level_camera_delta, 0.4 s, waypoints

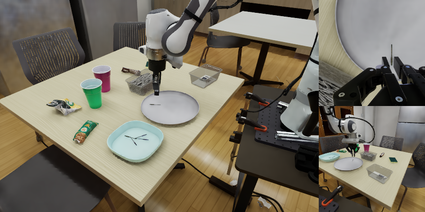R -14 515 842, -2 100 1, -7 1 -100, 16. Camera 583, 0 58 82, 100 1 0

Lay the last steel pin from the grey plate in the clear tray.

R485537488499494498499
